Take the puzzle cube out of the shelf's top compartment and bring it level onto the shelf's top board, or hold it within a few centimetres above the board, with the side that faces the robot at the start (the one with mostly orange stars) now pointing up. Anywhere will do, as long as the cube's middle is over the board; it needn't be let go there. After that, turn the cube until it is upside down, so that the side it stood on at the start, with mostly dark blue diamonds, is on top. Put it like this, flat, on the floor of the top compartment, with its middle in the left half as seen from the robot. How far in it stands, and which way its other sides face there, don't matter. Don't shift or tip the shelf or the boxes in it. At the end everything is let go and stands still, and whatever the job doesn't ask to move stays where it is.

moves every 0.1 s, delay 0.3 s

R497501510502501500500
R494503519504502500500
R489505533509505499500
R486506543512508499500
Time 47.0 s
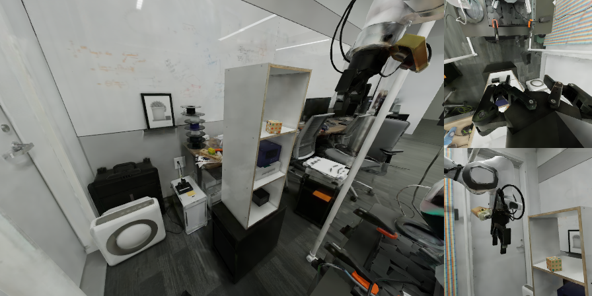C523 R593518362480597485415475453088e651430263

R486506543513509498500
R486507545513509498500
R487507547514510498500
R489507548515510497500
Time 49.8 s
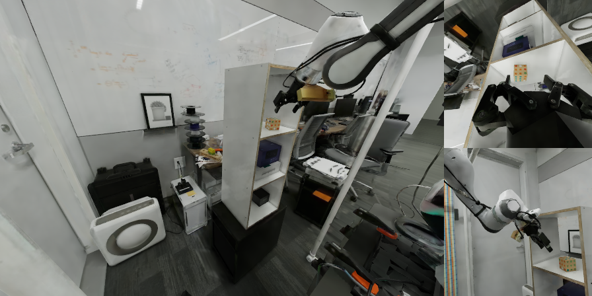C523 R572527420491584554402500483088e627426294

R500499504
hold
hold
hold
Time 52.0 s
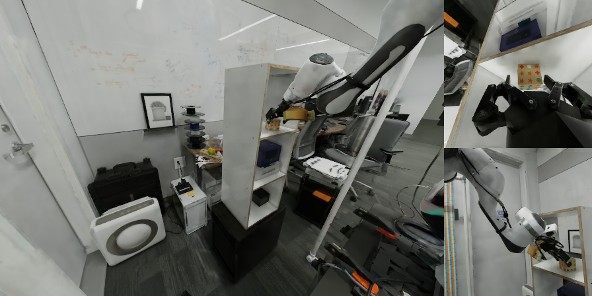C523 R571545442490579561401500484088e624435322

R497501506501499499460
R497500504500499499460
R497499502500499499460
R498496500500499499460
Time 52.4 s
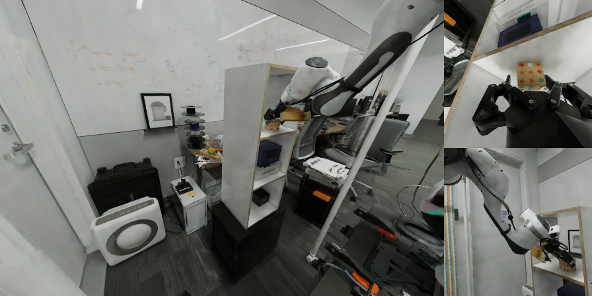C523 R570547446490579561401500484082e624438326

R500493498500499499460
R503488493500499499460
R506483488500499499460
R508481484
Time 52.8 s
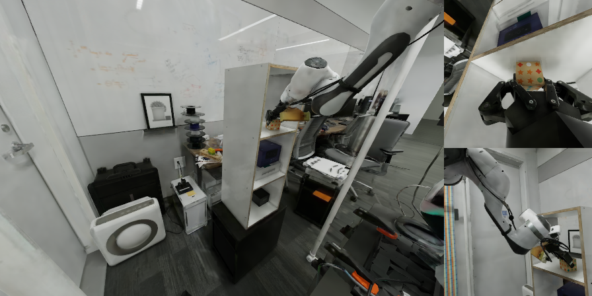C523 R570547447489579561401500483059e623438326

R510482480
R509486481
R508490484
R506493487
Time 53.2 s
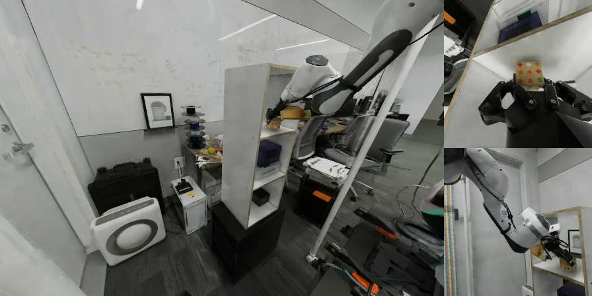C523 R571545446489578561401500483059e624437325

R505494490
R504495491
R504495491
R504495492
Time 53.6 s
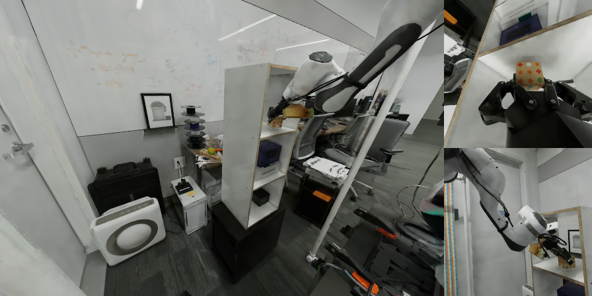C523 R572543444490578561401500483059e624435322

R503496494
R502497496
hold
hold
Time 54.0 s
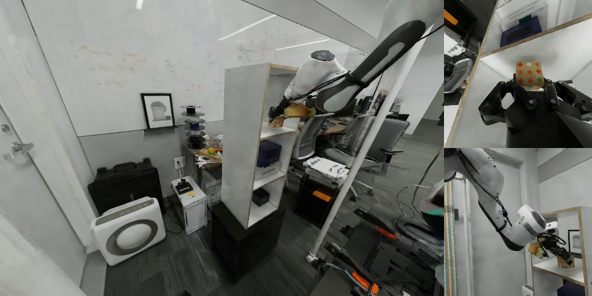C523 R572542443490579561402500483059e625434321

R499501502
R499501502
R499501502
R499501502
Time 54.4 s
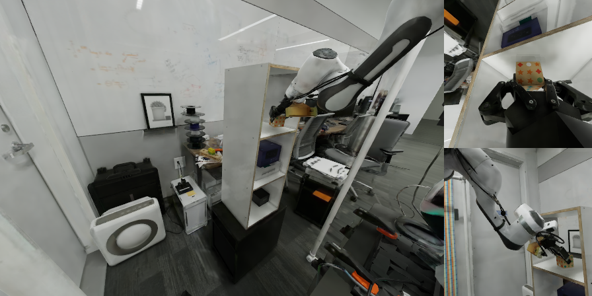C523 R573541441490579561402501483059e625434319

R499501502
R499501502
R499501502
R499501502
R504499495499501501490
R508498488498503501490
R513495478495506502490
R518492469493510503490
R521487463491513504490
R524485459489514504490
R525483455488515504490
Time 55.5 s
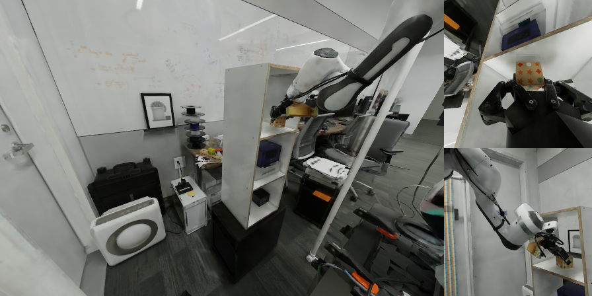C523 R574542440489580559401497486059e625433318

R526482452486516504490
R525479450485517505490
R524476448484518506490
R519470448484518508490
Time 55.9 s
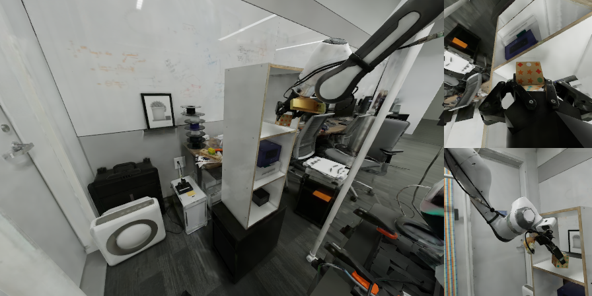C523 R579538432491585551401489501059e626429308

R515465447483518509490
R509459450483517511490
R506455453483517512490
R499450458482516512490
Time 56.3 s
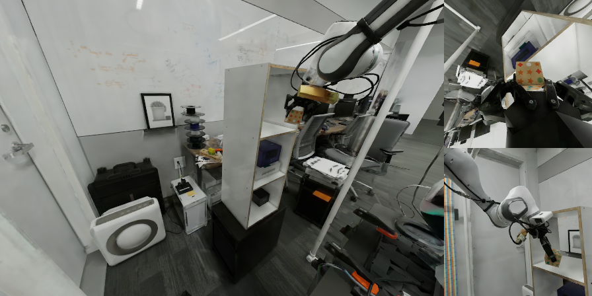C523 R585532420492592538404483521059e627426295

R494447463482516513490
R487444469481517514490
R483443472481517515490
R480442476480516515490
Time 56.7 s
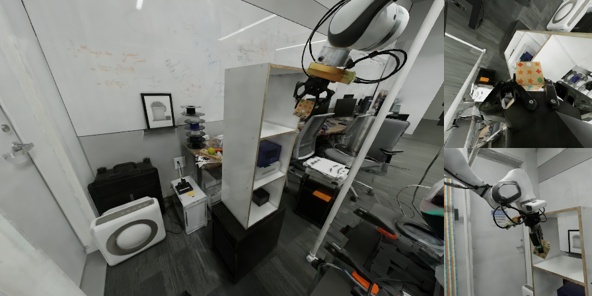C523 R587520408487596524411478540059e629425283

R477441478479516515490
R475439482478515515490
R473438485478514515490
R470438492477513515490
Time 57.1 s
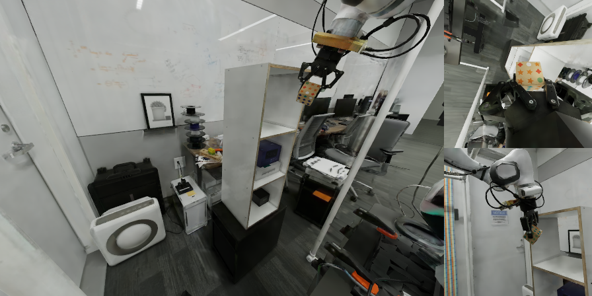C523 R582504400475596510422474557059e631425278

R467439497476512515490
R464441506475510515490
R463443513474509515490
R462450524474507513490
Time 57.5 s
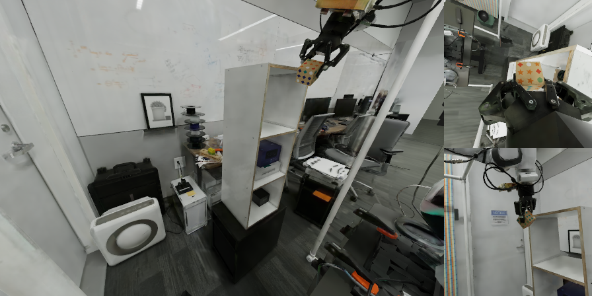C523 R575485395460591496434474571059e632425281

R462457532475505512490
R463470538476503510490
R465479542477502508490
R475488533482501504490
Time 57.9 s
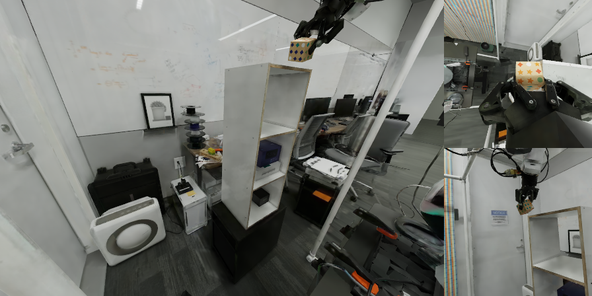C523 R564469397444581482444479580059e630426294

R478495532483500503490
R479498530483500503490
R484497522487500501490
R486504522489500500490
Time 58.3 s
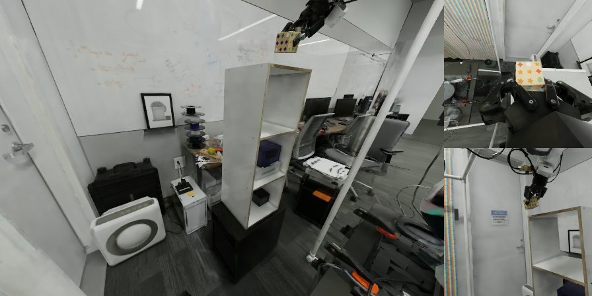C523 R554463407435570469447488584059e627431313

R488507520490500499490
R490506514491500499490
R491509511493500498490
R492510508494500497490
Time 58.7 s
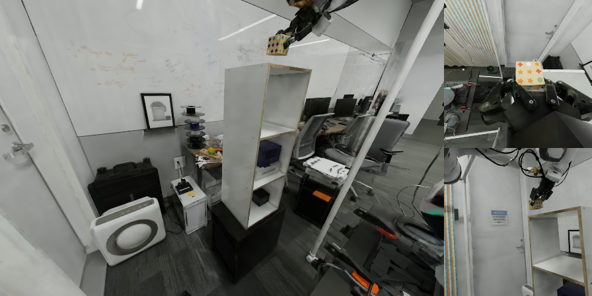C523 R550464414432564463447493585059e625437326

R493510505495501497490
R494506502495501497490
R495506500495501497490
R495506500496501497490
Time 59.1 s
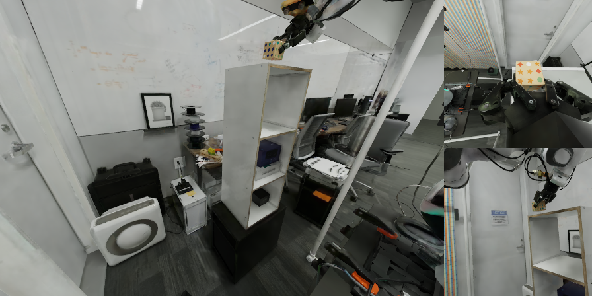C523 R548467418432561461447495585059e624441332

R495508500496501497490
R495507500496501497490
R495507500496501497490
R495507500497501497490
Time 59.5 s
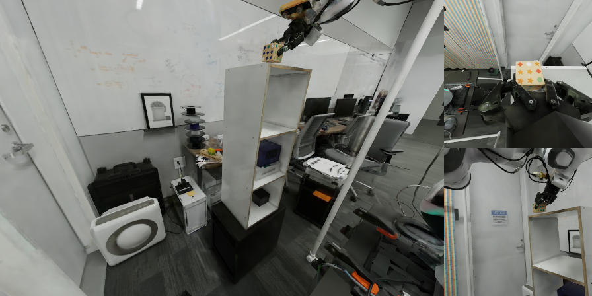C523 R547469419432561460447496584059e624442333

R496506500497501497490
R496505499497501497490
R496505499498501497490
R496505499498501497490
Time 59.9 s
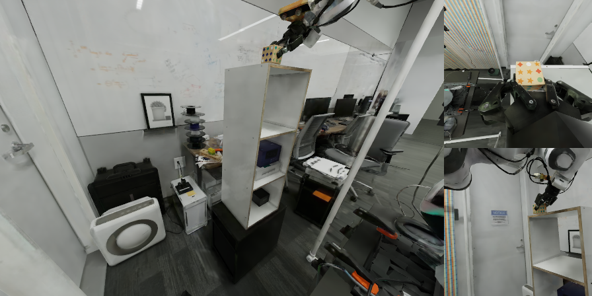C523 R547470419432561459446497584059e624443333

R496505499498501497490
R497505499498501497490
R497505500500501493530
R498505500503502488530
R500504501508502482530
R501502502511502477522
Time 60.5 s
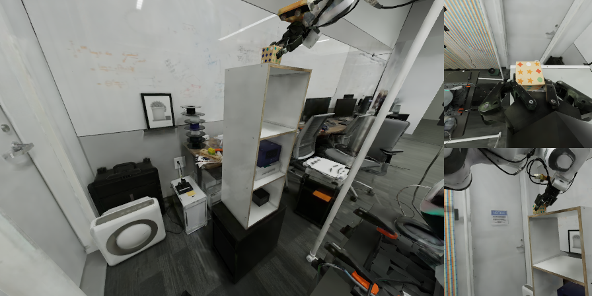C523 R546471419432561459446497584059e623443334

R503500501513502474514
R504499501514502473505
R505499502515503474500
R505499503515503474500
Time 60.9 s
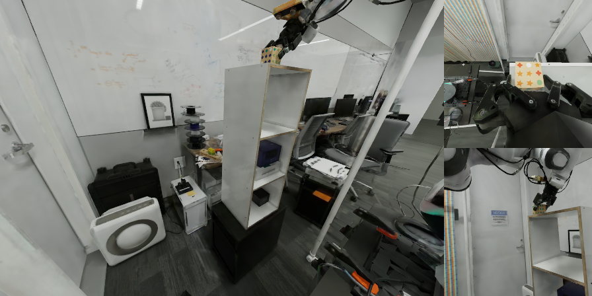C523 R546473419442573464446499584086e620443332

R506500503514503474500
R507500503514503474500
R507500504515503474500
R507499504515503474500
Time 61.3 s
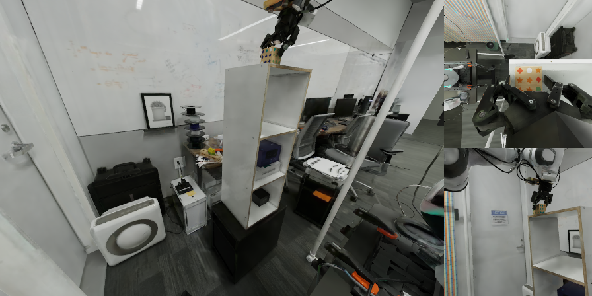C523 R545473419463590476445499584088e615441329

R507498503515502475500
R507497503515502475500
R508497503515502475500
R508497503515503475500
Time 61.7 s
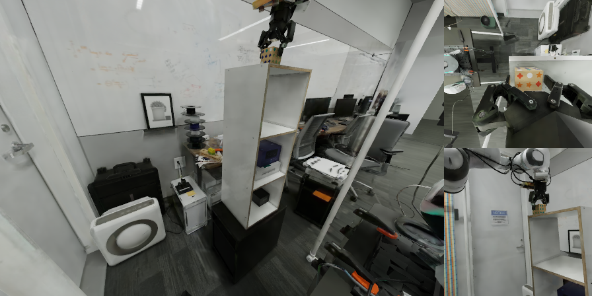C523 R546474419487599491446500584088e610441326

R507497503515503475500
R508499503515502475500
R508501502513502477500
R509502501511502480500
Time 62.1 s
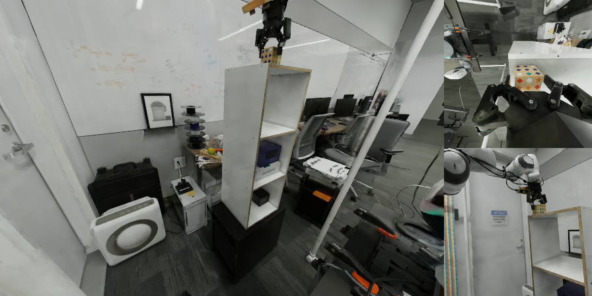C523 R546473420511599507446500584088e604441323

R509501501507503486500
R510501500504503491500
R510500500501503495500
R511500499500502496500
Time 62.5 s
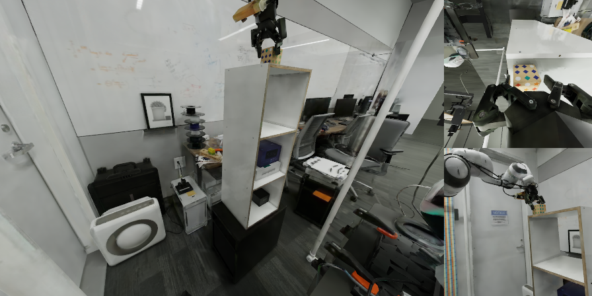C523 R546473420530593521445499584088e600442320

R510499499500502497500
R509499498500502497500
R507500498500502497500
R504500497
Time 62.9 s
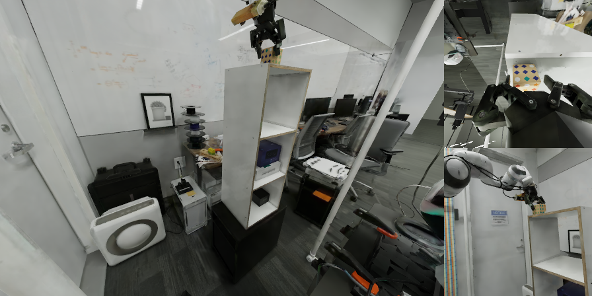C523 R546473421533592522446499584088e599442319

R501500498
hold
hold
hold
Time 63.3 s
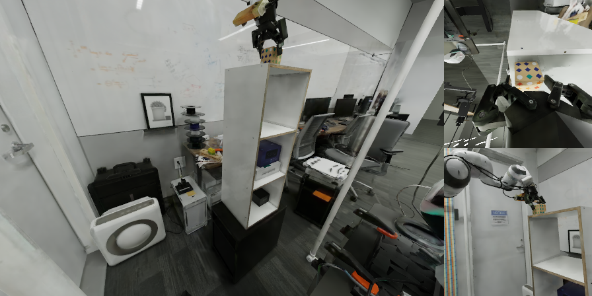C523 R548473421536591522447500585088e598442319

hold
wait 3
R500500500500498501460
R500500500500496501460
R500500500500496501460
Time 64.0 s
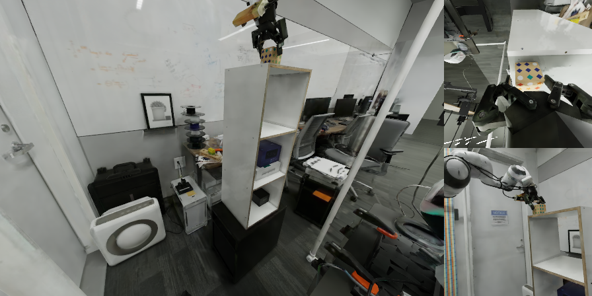C523 R548473420537590522448501585088e598442319

R500499500500496501460
R500493499500496501460
R501487499500496501460
R504479492500496503460
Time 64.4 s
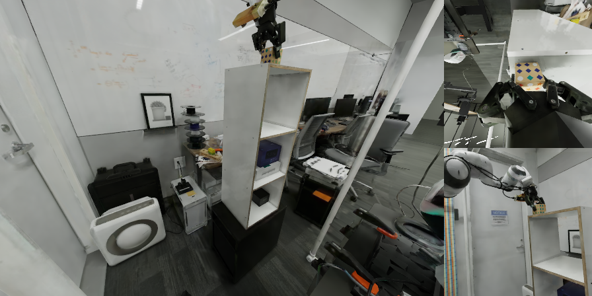C523 R548473420537590522448501585063e598442319

R508472486499496505460
R515473474497495512490
R520478463495495519490
R519487467495496517490
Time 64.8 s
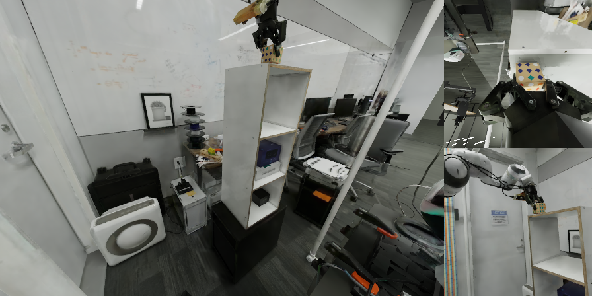C523 R549470420536591523446500584058e600440318

R523497463495496519490
R523506460494496521490
R518511464495496519490
R522516463494497520490
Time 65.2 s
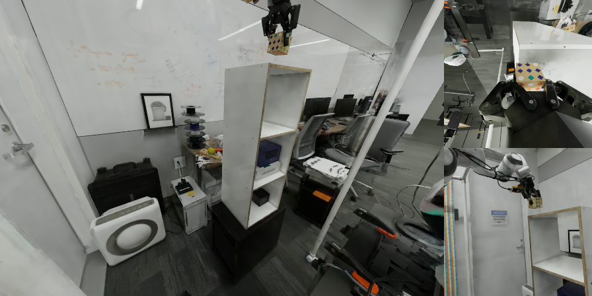C523 R553463413523595521444495583058e609434311

R523521461494498522490
R519520466494499520490
R522525468494500520490
R521529470494501521490
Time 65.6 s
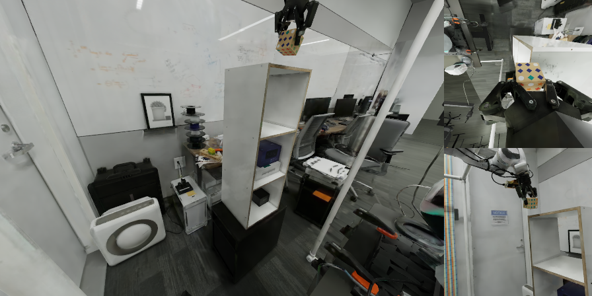C523 R559465405506599515444490582058e622427300

R518528475494501520490
R519532479494502521490
R519535484494504521490
R516532487494504520490
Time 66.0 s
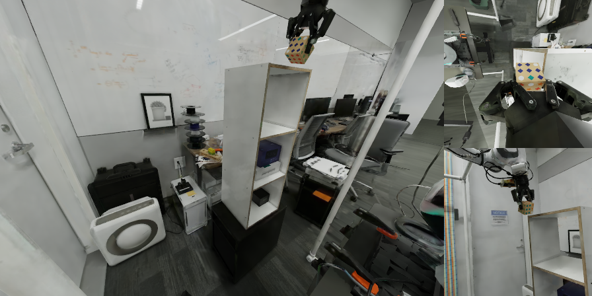C523 R565473397488599508446487583058e633425290

R516534492494506520490
R515535495494507520490
R513532498495507518490
R513533502495508518490
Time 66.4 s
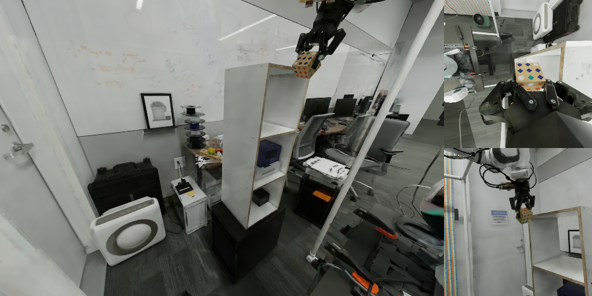C523 R572484393471596500452485586058e641425283

R512534505495510519490
R511530507495510517490
R510532510495511517490
R508534514495513517490
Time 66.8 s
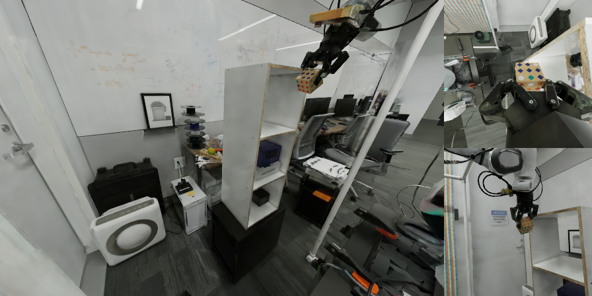C523 R576496393456590496461485591058e644426282

R505531517495512515490
R502534521495514515490
R498535526496515515490
R496530526497514513490
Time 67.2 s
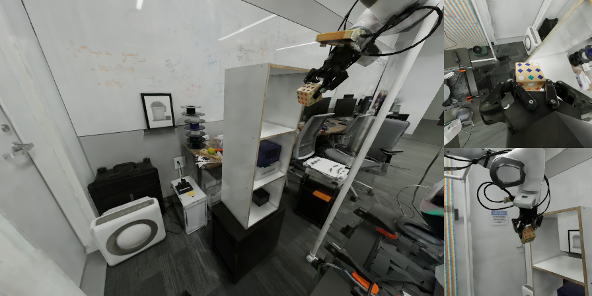C523 R580507394442581495473487595058e645426284

R491529529497515513490
R485527533497517513490
R484522531497515511490
R481521534498517511490
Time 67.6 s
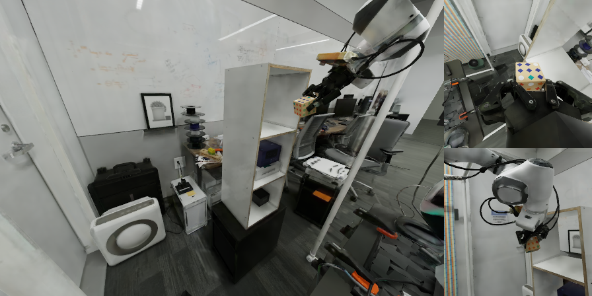C523 R580518399430572499487490599058e642426290

R477519537498519512490
R480513534499516510490
R478512535499517510490
R475509539500520510490
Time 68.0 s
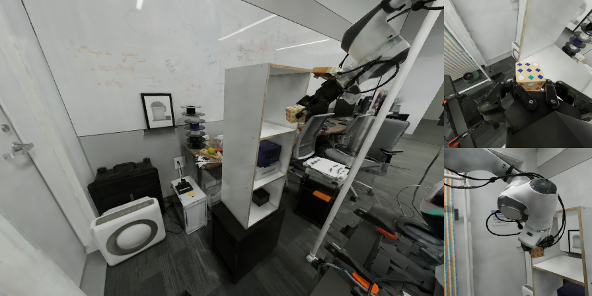C523 R574526406422563507504493600058e637426297

R479504535501517508490
R475504537501518508490
R471503540502521510490
R478501534502517508490
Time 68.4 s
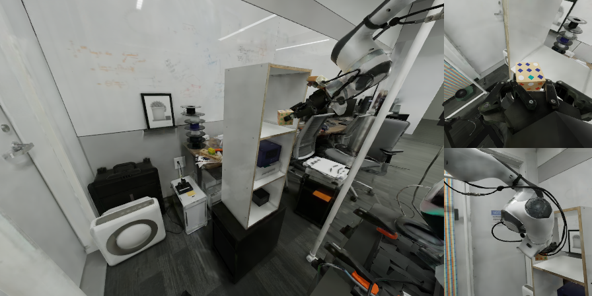C523 R567531413418554520522497598058e630427303

R476505534502515506490
R475506536502515505490
R475509537502512504490
R475516534502508502490
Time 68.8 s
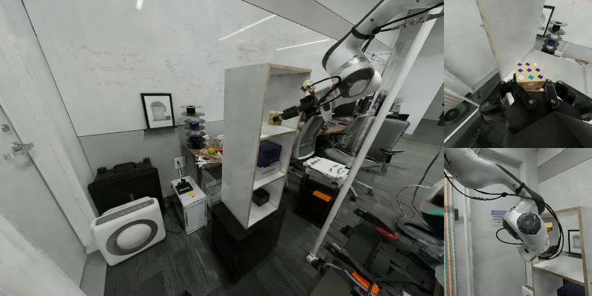C523 R559533419418546533538500593058e625429307

R482521528501505500490
R489523524501503500490
R494520520502503500490
R496516517
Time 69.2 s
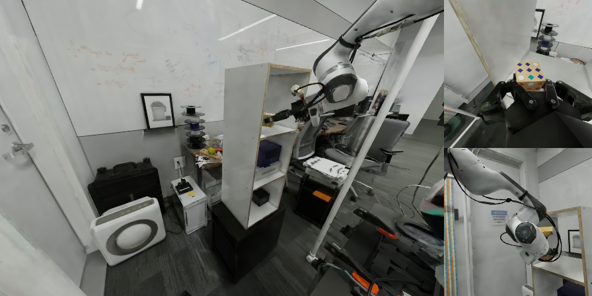C523 R552537425420543541546501589058e618431311

R496509514502502502490
R497504513
R497499512
R498498512
